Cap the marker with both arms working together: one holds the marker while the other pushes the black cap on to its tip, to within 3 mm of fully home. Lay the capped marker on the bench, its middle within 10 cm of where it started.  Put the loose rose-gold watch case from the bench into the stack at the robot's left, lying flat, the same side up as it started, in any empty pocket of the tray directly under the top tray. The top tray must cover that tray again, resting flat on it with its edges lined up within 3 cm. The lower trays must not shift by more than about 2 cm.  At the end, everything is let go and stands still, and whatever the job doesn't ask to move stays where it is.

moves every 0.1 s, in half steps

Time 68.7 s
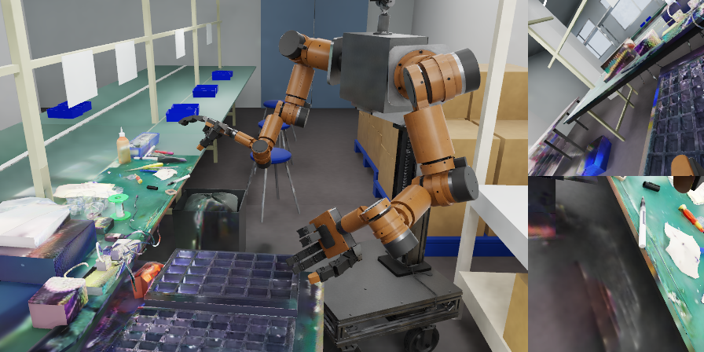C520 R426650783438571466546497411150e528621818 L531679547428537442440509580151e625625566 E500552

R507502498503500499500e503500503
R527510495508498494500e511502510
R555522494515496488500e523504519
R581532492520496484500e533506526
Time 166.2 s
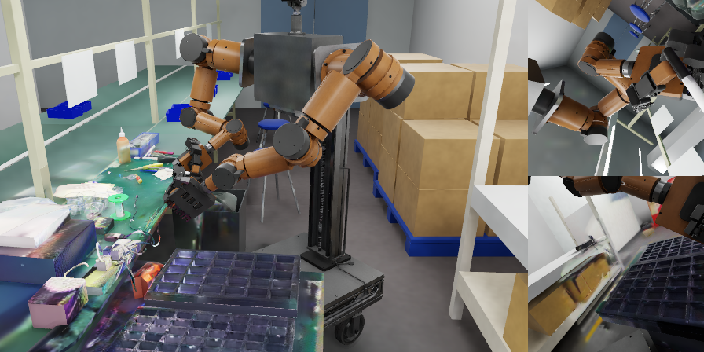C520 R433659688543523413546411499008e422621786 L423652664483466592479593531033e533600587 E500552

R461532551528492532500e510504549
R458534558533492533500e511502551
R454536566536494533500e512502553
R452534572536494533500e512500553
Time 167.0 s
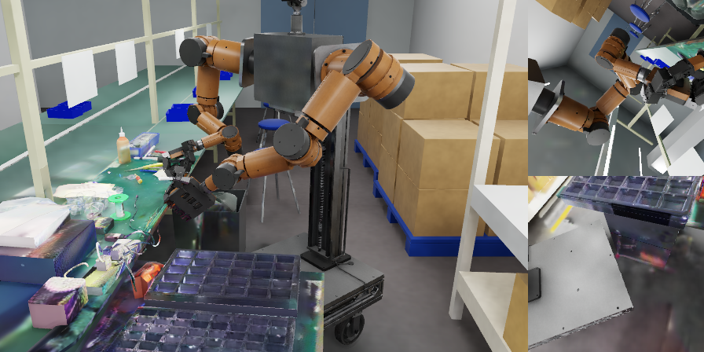C520 R413673719524583449583455466008e427620808 L423652664483466592479593531033e533600587 E500552

R455516584539496528500e511492544
R458512584538498527500e512490540
R462506582536498525500e511490539
R466504577534498521500e509490535
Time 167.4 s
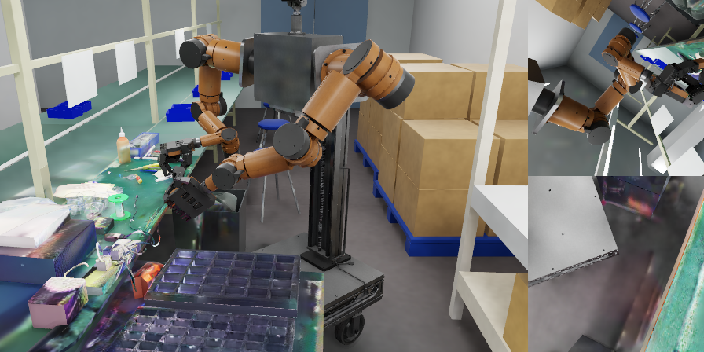C520 R404675737507597476590483459008e429618816 L423652664483466592479593531033e533600587 E500552

R469500570531500519500e508490532
R474496563528500516500e508490526
R478496554525498514500e504492524
R483496542519498512500e504494518
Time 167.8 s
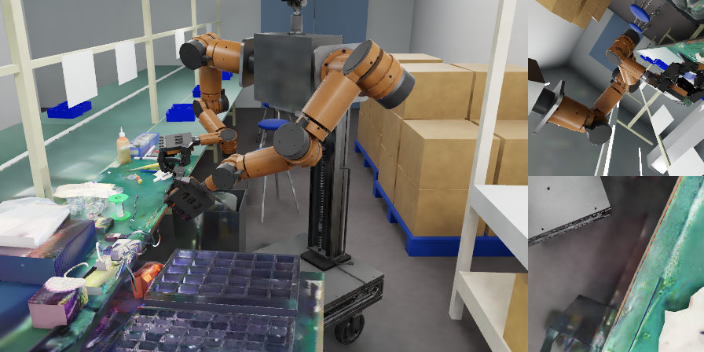C520 R398674749496600495591502458008e430617821 L423652664483466592479593531033e533600587 E500552

R490496530514500508500e504496511
R494498518508500506500e504498505
R498500506e502498504
hold
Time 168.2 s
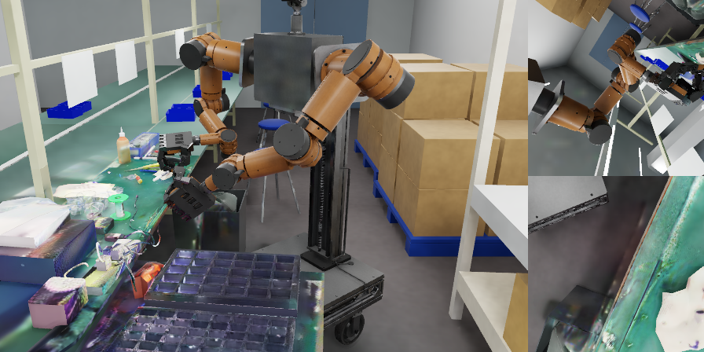C520 R397674752492600500591507458008e431616823 L423652664483466592479593531033e533600587 E500552

hold
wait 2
R499510502
R499522502
R500524500
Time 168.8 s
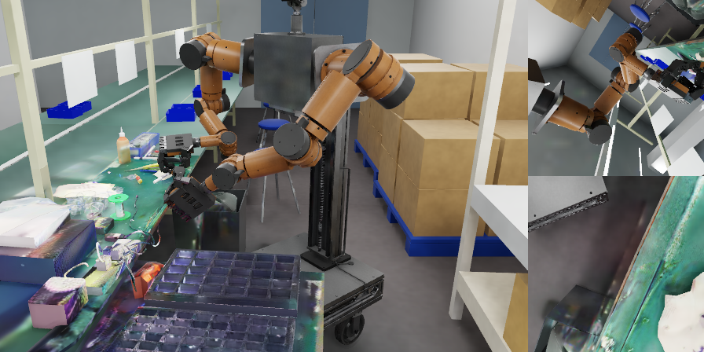C520 R397677752492600500591507458008e431616822 L423652664483466592479593531033e533600587 E500552

R500524500
R500524500
R500524500
R500522500
